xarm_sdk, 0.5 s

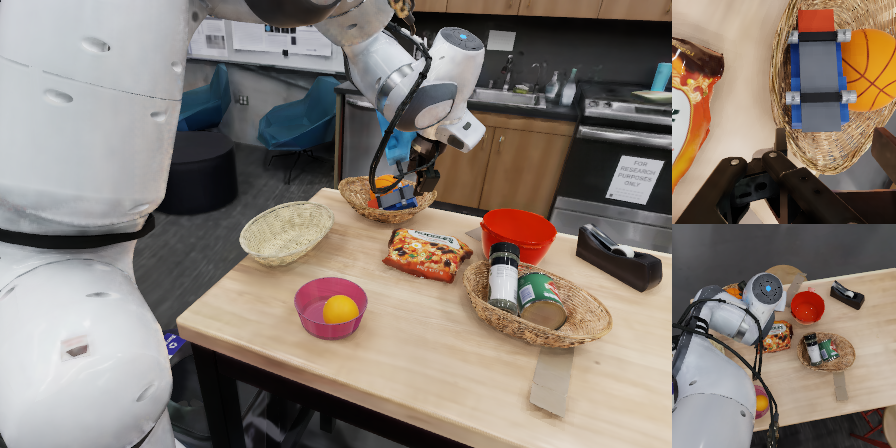R 703 -10 122, 36 29 -89, 67 58 46, 64. Camera -99 -320 482, 73 47 -49, 55 -84 2
arm.set_servo_cartesian([702.7, -9.8, 122.1, 152.6, 0.7, 130.3])
arm.set_gripper_position(621)

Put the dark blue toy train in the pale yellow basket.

arm.set_servo_cartesian([712.4, -3.0, 93.0, 151.4, 1.6, 131.1])
